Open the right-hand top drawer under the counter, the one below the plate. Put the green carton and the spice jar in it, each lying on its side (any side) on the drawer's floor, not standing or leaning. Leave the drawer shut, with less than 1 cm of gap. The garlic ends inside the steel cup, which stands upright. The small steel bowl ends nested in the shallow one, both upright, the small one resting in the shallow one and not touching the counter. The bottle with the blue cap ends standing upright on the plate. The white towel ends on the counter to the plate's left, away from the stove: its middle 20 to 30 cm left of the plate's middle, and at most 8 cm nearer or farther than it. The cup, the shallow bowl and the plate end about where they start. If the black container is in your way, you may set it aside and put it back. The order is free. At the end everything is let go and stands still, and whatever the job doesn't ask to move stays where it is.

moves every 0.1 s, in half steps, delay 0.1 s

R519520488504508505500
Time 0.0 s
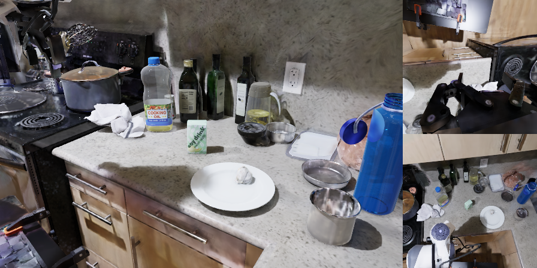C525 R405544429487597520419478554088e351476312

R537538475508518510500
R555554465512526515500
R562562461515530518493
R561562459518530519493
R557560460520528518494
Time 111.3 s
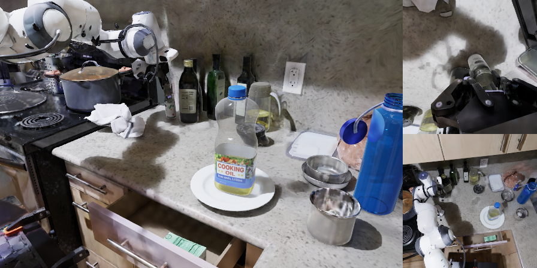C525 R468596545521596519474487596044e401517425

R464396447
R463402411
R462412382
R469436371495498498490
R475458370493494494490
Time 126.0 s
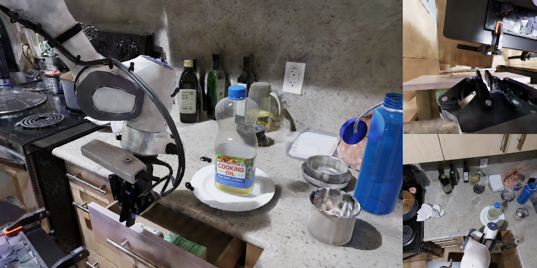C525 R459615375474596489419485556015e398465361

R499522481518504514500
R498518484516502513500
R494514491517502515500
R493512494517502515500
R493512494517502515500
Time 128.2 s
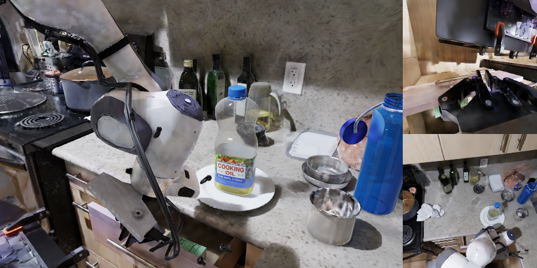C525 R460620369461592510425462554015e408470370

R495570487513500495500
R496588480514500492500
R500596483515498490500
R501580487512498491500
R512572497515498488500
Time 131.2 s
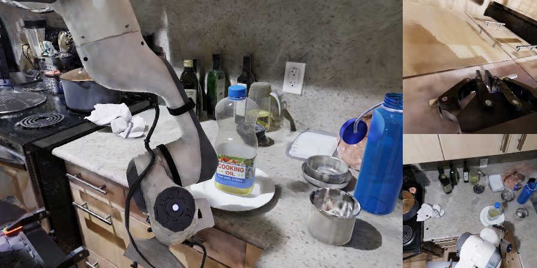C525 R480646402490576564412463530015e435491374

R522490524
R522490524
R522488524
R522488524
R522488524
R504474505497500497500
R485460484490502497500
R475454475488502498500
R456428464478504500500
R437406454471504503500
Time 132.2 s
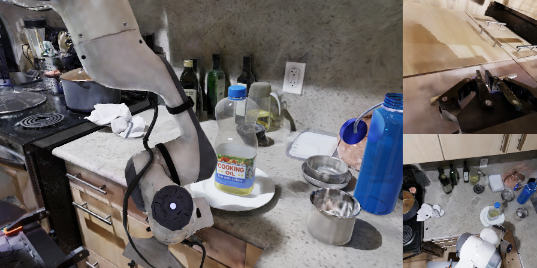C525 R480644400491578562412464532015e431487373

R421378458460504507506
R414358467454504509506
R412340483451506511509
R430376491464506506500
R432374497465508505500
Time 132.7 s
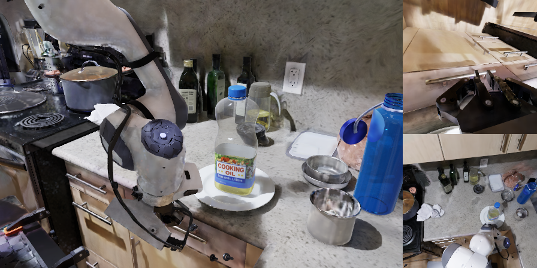C525 R470624397485590542415467541026e412473369

R430384502464514506505
R430382513460518507505
R433388543464528501513
R435400569470536499509
R438424582477538496517
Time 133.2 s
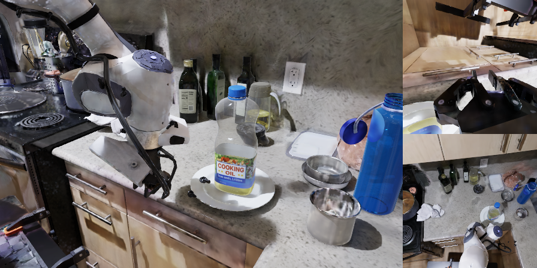C525 R462606403484596522422474556040e394464358

R444446582483540496509
R454464568485536495507
R461472565486536492508
R466474567486536492509
R473472569487534490507
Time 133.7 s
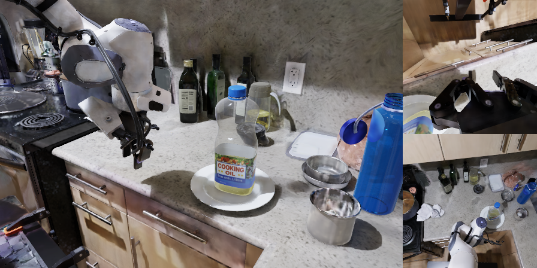C525 R455599418487598517435479573055e386462355

R475470574487536490509
R479466579487536490509
R482468576487534490508
R483470578487534490509
R481472578486536492509
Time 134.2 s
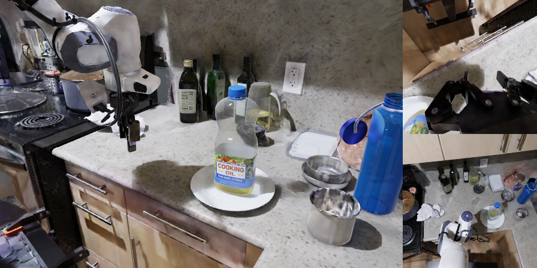C525 R449593435494599512454487588068e384462358

R482476574485534495509
R484480579485536495510
R485484583485536495509
R488488580485534495507
R491496585487532494500
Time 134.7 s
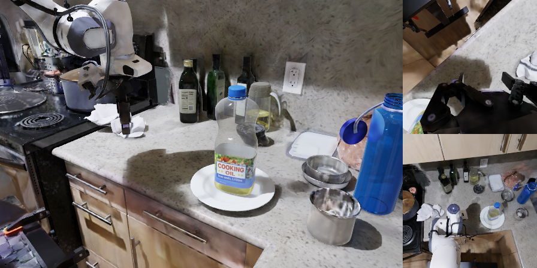C525 R444589450497600506474493596085e385463364

R496500589487532494500
R498506589490532495500
R502512592491532495500
R505518595492530497500
R506522597492530497500
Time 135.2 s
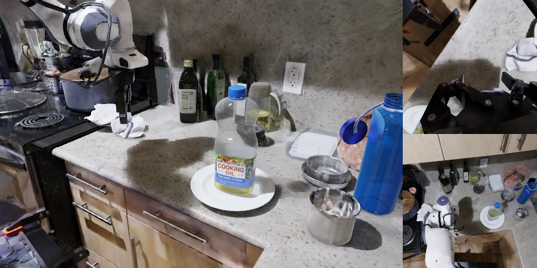C525 R442589466498600503493497600085e390466374

R507518572494522496500
R508520574493522494500
R508520576493524494500
R506520588495526493500
R506514571495520493500
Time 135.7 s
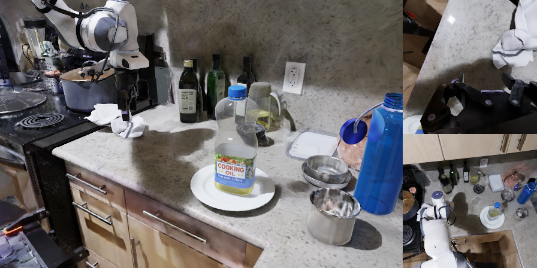C525 R442593481497600503508498600085e396471384

R508518574495520493500
R509518578495524493500
R509518584495526493500
R511516571495520493500
R512516564495518493500
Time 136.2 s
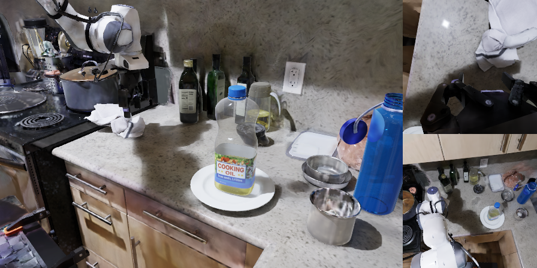C525 R440596495496600503522498598085e399477394

R513514555494516491500
R513510551494516491500
R513508544494514491500
R513506538494512491500
R514504529494510491500
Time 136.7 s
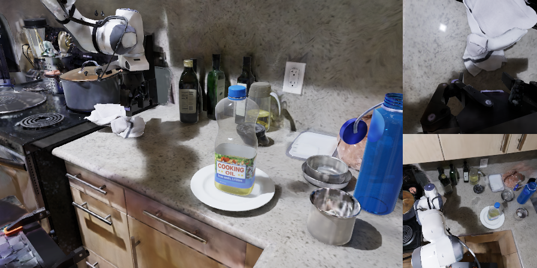C525 R441598503496600503529499596085e401482400

R512502525494508491500
R511502523496508489500
R511500522496508489500
R510502520496508489500
R510500515496506491500
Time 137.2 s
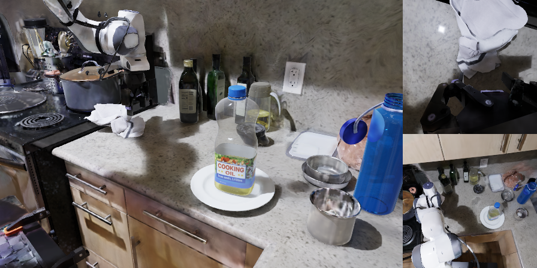C525 R441600508496600502534499594085e402485404

R512498508496504491500
R512498504494502491500
R511496500494502491500
R509496501496502491500
R509496501496502491500
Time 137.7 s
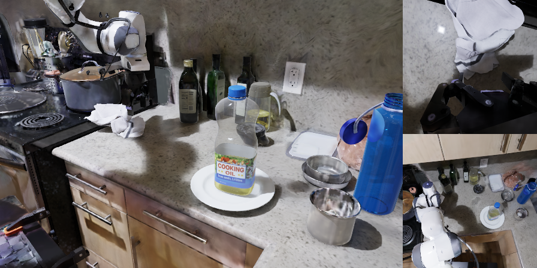C525 R441600509496600502534499594085e402487405

R506496500496502491500
R504498500498502494500
hold
hold
hold
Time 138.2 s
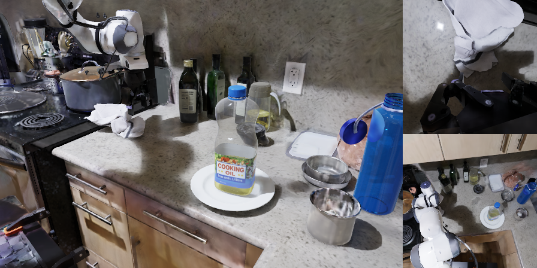C525 R442599509500600501535499594085e401487405

hold
hold
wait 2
R500530500500502500500
R503556497500504500500
R504558499
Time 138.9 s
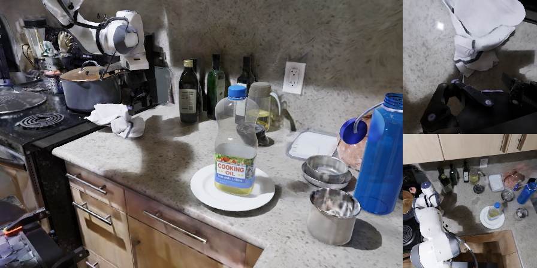C525 R442602508500600500536501593085e401488406

R505564502502506499500
R506560504504506499500
R504554505504504499500
R502540506
R502532506
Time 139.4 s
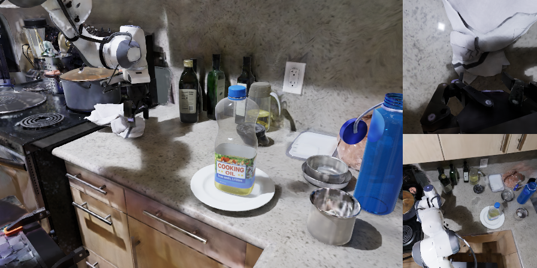C525 R443613507499600498538502592085e403492409

R501526508
R501522508
R501522508
R501522508
R501526508
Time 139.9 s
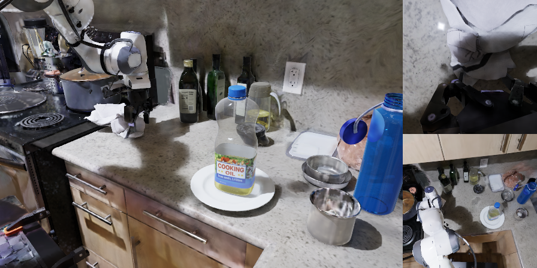C525 R443616507499600498539502592085e403494411

R501532508
R501530508
R501526508
R501522508
R501518508
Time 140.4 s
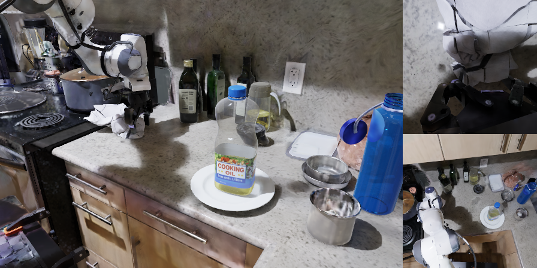C525 R443618507499600498539502592086e403494411

R500516506
R500512506
R500512506
R500512506
R500512506
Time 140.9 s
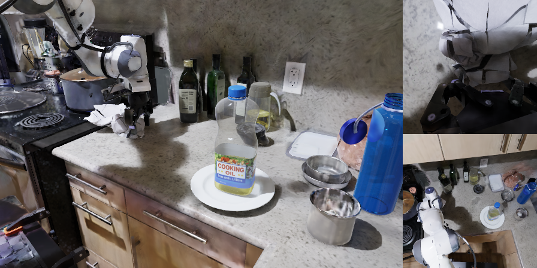C525 R443619507500600498538502592086e403494411

R500512506
R500512506
R500512506504502499460
R500512506504502499460
R500512506504502499460
R503518514507502497460
R503524514507502497460
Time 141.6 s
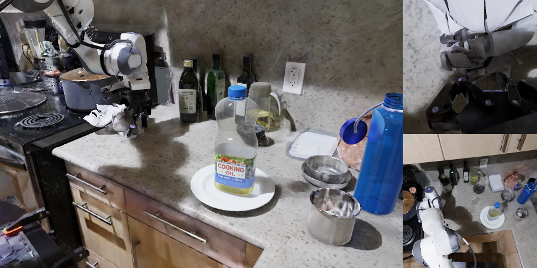C525 R443617507499600497539503592054e403494411

R501528513507502497460
R500532511506500500460
R497534508506500500463
R497534508506500500466
R497534508506500500466
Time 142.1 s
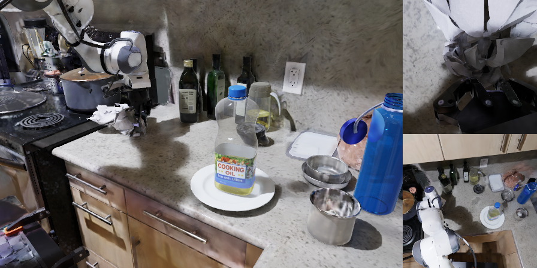C525 R443616507500600498539502592034e403493411

R497534508506500500466
R497534508
R497534508
R497534508
R497534508
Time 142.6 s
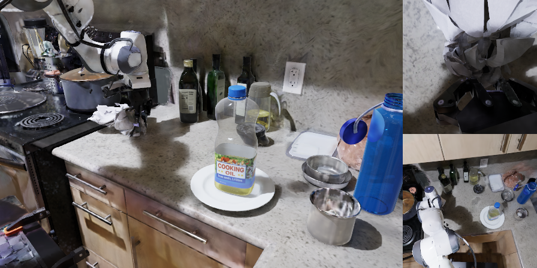C525 R443616507500600498539502592034e403493411

R502510499
R510486492
R515462483
R520440475
R514444475
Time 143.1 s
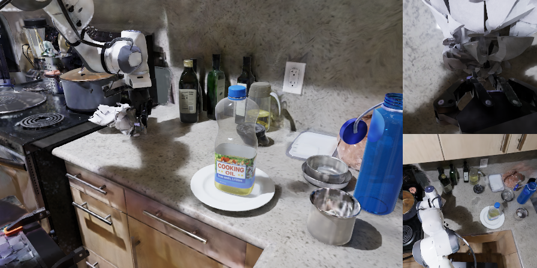C525 R446614507501600499540500592034e403493410

R503452475
R492468473
R487478473
R485482474
R486482475
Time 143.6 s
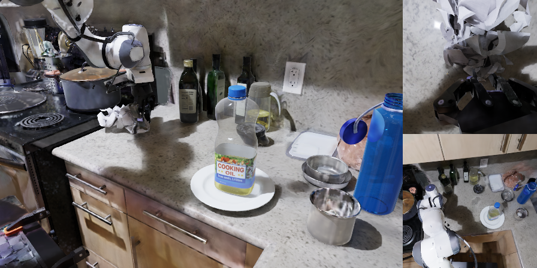C525 R448610507502600501540499591034e403490408

R488482479
R490486485
R492492490
R494500496
R496504501
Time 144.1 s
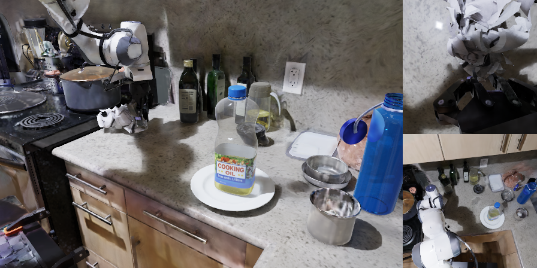C525 R446607504500600501539499592034e402488406

R498504505
R500504506
R501504508
R501504508
R501504508
R503504507
R503504507
R505504507
R505504507
R503502507
R502502506
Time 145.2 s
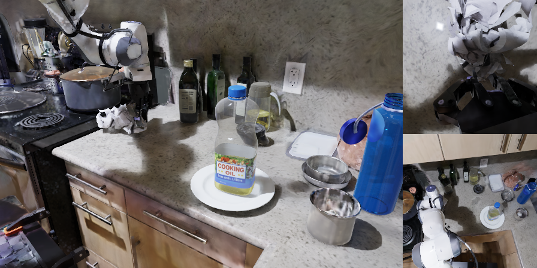C525 R446608504500600501539500592034e402487406

R502502506
hold
hold
hold
hold
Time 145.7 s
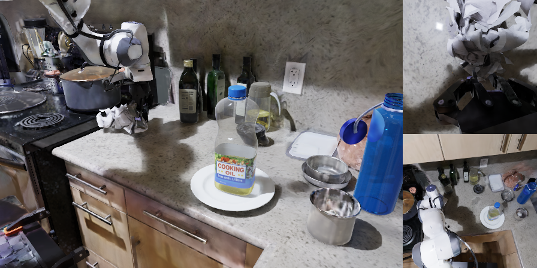C525 R446608504500600501539499592033e403488406

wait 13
R512498471498502501490
R528496446498506501490
R538496423500508500490
R544492405499508498490
R544488399501508497490
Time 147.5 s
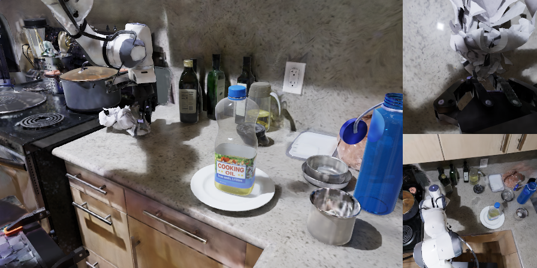C525 R452609498499600499543501590033e404487404

R539484401504508499490
R536484400504508499490
R535486398504506499490
R536486400504506499490
R536488400506506498490
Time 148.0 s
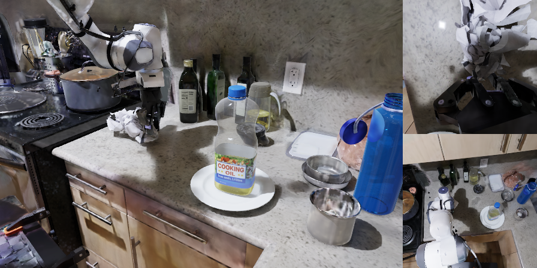C525 R461608482499600498548502588033e405481397

R537488402505508496490
R535488403505508496490
R533486403503506497490
R535486403504506499490
R534486407506506498490
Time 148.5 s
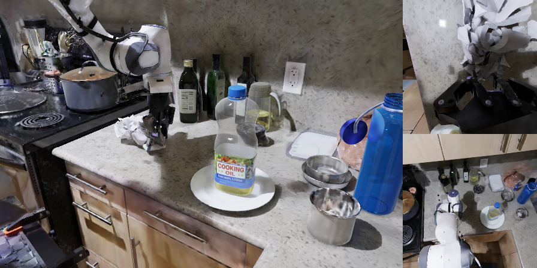C525 R469608465499600498553502585033e406477390

R539492407506506498490
R541496409505506496490
R537498419505504496490
R542504426505502496490
R541508435
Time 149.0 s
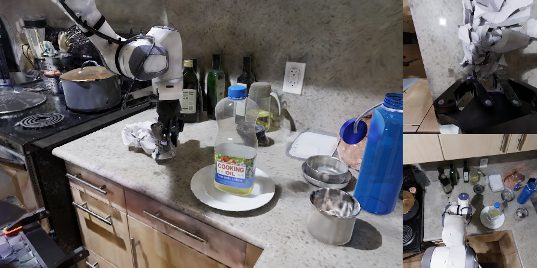C525 R479608450499600499557502582033e407475385

R541510441503500497490
R529508459
R526510468
R525514475
R525518477
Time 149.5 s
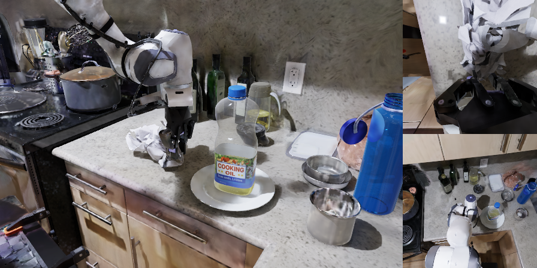C525 R485609443499600499557502582033e409475383

R526518479
R525518482
R524514484
R523514487
R525512488
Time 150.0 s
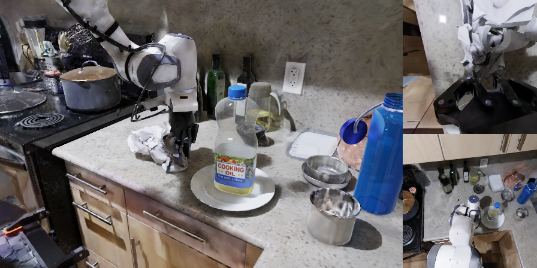C525 R487611439499600499557502582033e410476383

R525512488
R522510491
R518508497
R515506500
R515504500
